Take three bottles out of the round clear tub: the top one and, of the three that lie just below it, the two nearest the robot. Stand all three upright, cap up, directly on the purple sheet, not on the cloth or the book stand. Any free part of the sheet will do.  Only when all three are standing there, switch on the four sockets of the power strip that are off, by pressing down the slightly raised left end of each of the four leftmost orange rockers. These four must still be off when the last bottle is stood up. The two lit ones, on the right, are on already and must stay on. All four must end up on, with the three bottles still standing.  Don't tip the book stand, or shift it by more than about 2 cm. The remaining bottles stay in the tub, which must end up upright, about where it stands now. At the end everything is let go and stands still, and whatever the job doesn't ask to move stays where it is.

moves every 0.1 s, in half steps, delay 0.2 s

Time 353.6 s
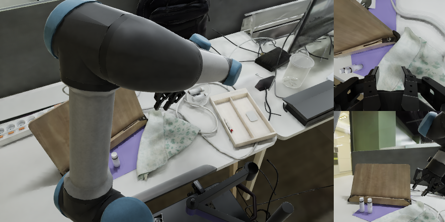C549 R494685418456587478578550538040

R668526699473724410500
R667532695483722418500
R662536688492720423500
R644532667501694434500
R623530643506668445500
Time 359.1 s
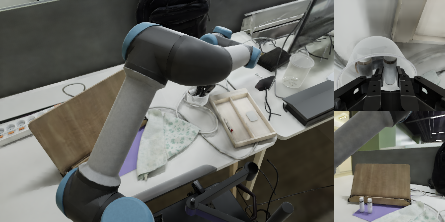C549 R535706455473591467542480411022

R492400519
R493412518
R494436515
R496456511
R496470508
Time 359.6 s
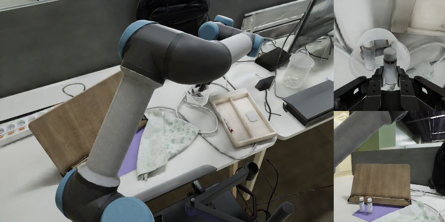C549 R535695457473590467542480412022

R496478505
R498484504
R500490503
R498496501
hold
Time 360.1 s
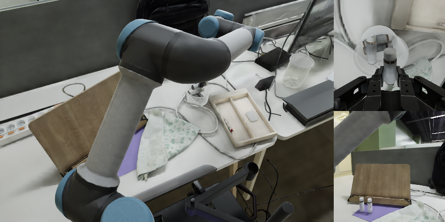C549 R534690458473591467542480411021

hold
R502504499
R502506499
R502506499
R502506499
R500506497
R500506497
R500506497
R500504497
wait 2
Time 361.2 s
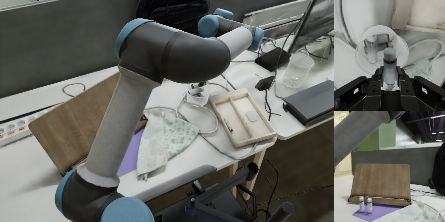C549 R534690458474591468542481411021

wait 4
R494492495
R489484488
R466470465497508500490
R447454447493518498490
R420456417480552493490
R398462394466584491490
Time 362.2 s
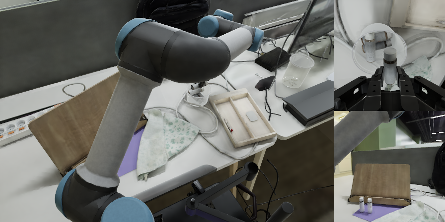C549 R533689456473590467541480411021

R384476379449612486490
R377488370437632483490
R375498367424640479490
R375504364415644477490
R375506364406642475490
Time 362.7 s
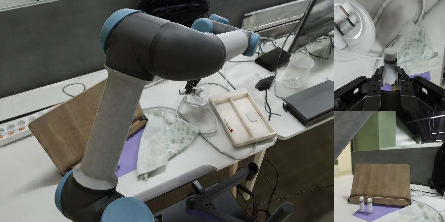C549 R518686441462585464499461408021

R376508365401640475490
R376508365394634472490
R376508365388630471490
R376508365380624470490
R376508365376618471490
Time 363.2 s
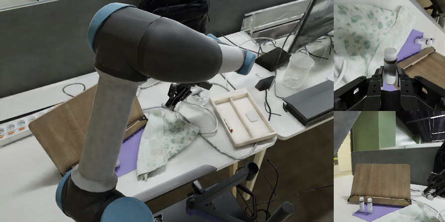C549 R500688420444572460440431460021

R376510365370612470490
R376512365366606468490
R375520367362598469490
R373526368359592469490
R375552381378574474490
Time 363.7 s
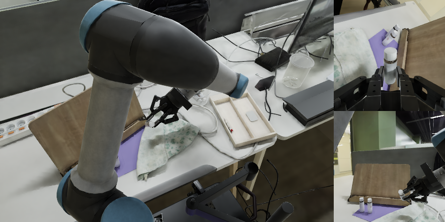C549 R481690400427555458431444547021

R379576393400558480490
R404588422432536486490
R428594444458522491490
R453578468479510496490
R472562483490506497490
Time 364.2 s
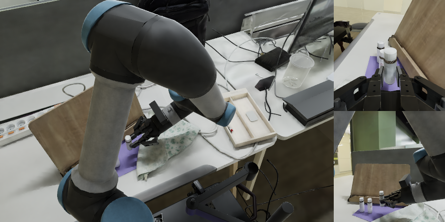C549 R464699383418539459453493588021

R484542492
R492528496
R496518498
R497510500
R498506501
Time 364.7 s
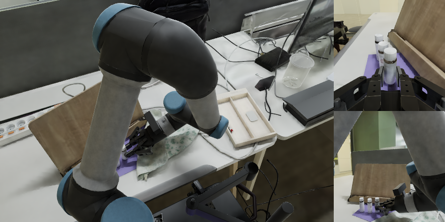C549 R459707379417538459456500590021

hold
hold
hold
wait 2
R500498500500498500519
R500498500500498500519
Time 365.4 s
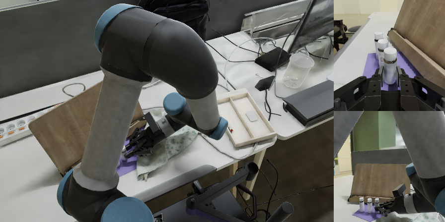C549 R459709379417538459456500590021

R501498502500500500519
R501498502500500500519
R509490506500500500513
R517484510
R540458520
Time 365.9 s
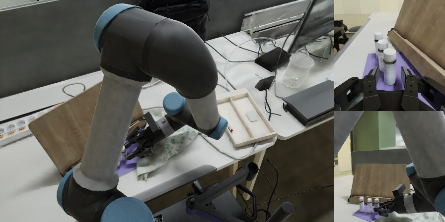C549 R459708379417538459456500590040

R560434530
R542384523517494502500
R519344516529488506500
R483314498564472512500
R454298485592458519500
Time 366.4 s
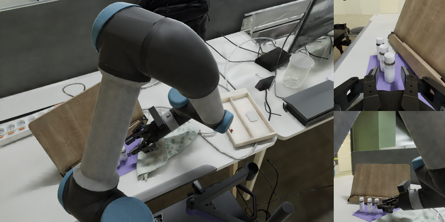C549 R464701382417538459455499589040

R432296476617440522500
R417298470633428527500
R401308472640416527500
R389316476643406527500
R370334487642398526500
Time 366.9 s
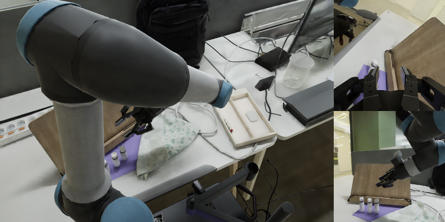C549 R458672381422550461439456566040

R354348499638392524500
R335372514634386522500
R322392526631380521500
R312418539626374518500
R303438548622370516500
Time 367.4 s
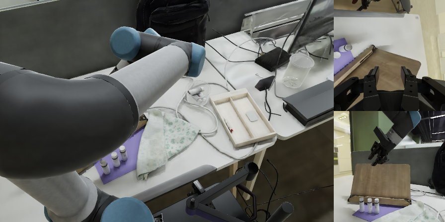C549 R438648380434568466433427484040

R299454556615364513500
R296466561611360511500
R294486562604354509500
R293502564598352507500
R297532560592348503500
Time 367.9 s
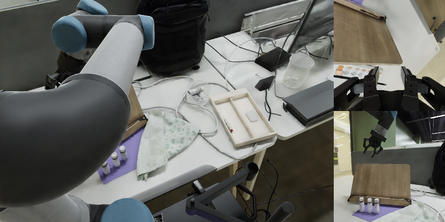C549 R410639387450582474478458412040

R302556559586344501500
R317590553579340495500
R330616548574338492500
R350644540567336489500
R368662534560334487500
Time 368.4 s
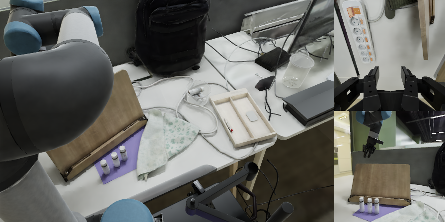C549 R381645396467593482553502415040

R382676529552332483500
R392684526547330480500
R404674522538340477500
R413664521530352477500
R432630516522382479500
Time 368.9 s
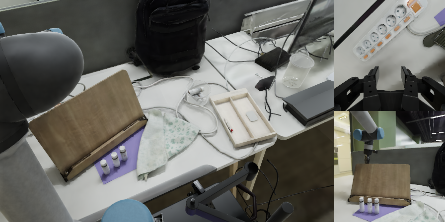C549 R361669401486599492599513489040

R448602514515410484500
R467566510509442488500
R480540507505466494500
R489520506503482498500
R495510504502492499500
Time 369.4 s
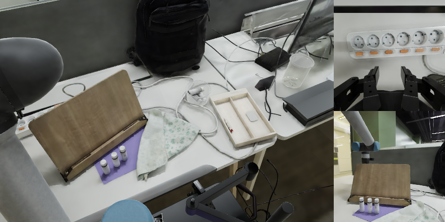C549 R351687403499600499589501546040

R497504502
hold
hold
hold
hold
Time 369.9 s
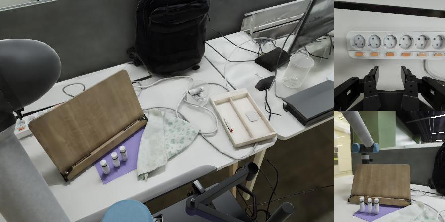C549 R350689404500600500586500551040

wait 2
R506512508504500495460
R512524516506500488460
R522554533515502474460
R532580549522502463490
R529586546520502467473
R525582536515502474487
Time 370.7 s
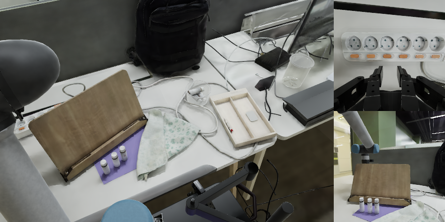C549 R352692406505600502586495551020

R515564524511502484500
R510548513506502491500
R505534506
R502526503
R501520502
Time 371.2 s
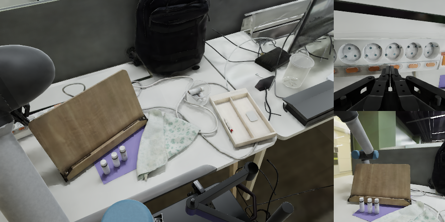C549 R355703411517598510585480549001

R500514500
R502510499
R502506499
R502504499
R502504499
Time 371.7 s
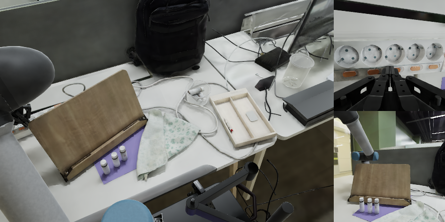C549 R355705411518598510585479549001

R503502498
R503498498
R499486496
R496474495
R473472480
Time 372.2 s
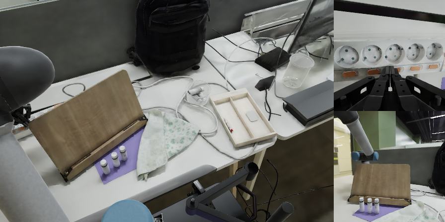C549 R355705411518598511585479549001

R449470468
R442484466
R442496466
R456508475
R472516483
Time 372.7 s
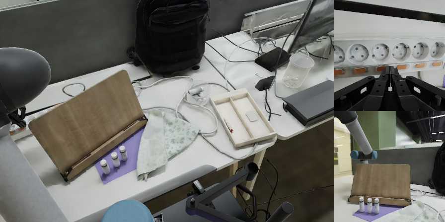C549 R350703408518598510585479549001

R486518491
R492516496
R496514498
R497510500
R497506500
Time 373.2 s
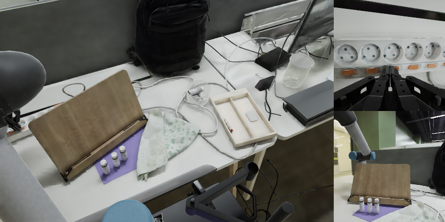C549 R346705406519598510585479549001

R497504500
R499504498
R499504498
R499502498
R500498497
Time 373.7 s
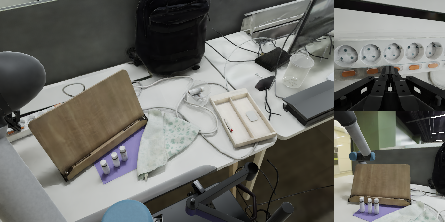C549 R346706406518598511585479549001

R498486497
R494476495
R470474480
R446472468
R439484466
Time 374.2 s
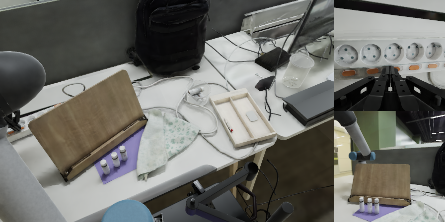C549 R346705406519598510585479549001

R442498466
R459510476
R474516485
R486516491
R492516496
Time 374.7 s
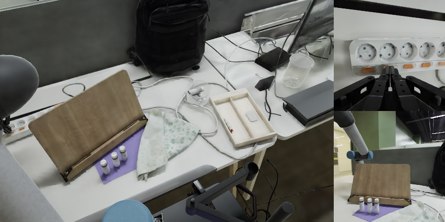C549 R339704402518598510585479549001

R496512498
R497510500
R497506500
R497506500
R499502498
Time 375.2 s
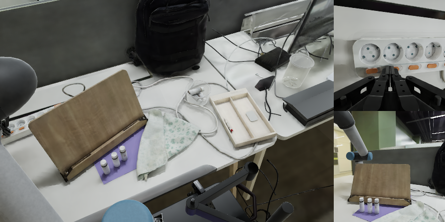C549 R337706401518598510585479549001

R499498498
R496488495
R494478495
R470474480
R446472468
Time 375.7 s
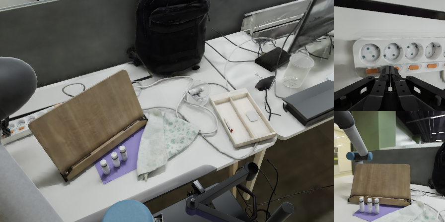C549 R337706401518598511585479549001

R439484466
R442498466
R458510474
R472516483
R486516491
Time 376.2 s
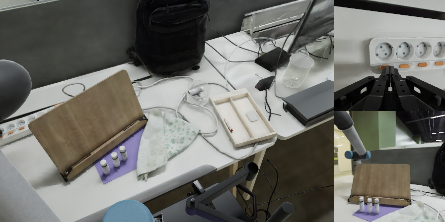C549 R331704397518598510585479549001

R492516496
R496512498
R497510500
R497506500
R499506498
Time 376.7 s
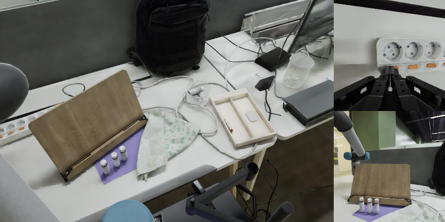C549 R328706396519598510585479549001

R499502498
R499498498
R500488497
R500478497
R500468497
R499460498
R497464500
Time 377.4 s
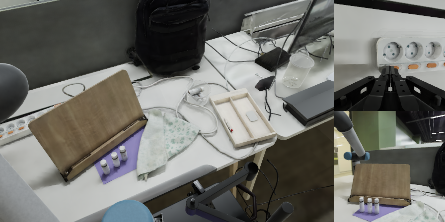C549 R328706396519598510585479549001

R497470500
R497478500
R498484501
R498486501
R498488501
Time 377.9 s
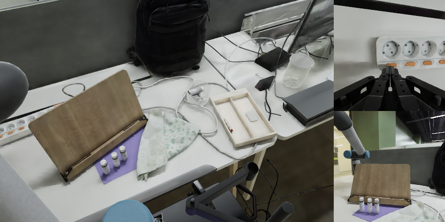C549 R328702395519598510585479549001

R498488501
R498492501
R500496500
hold
hold
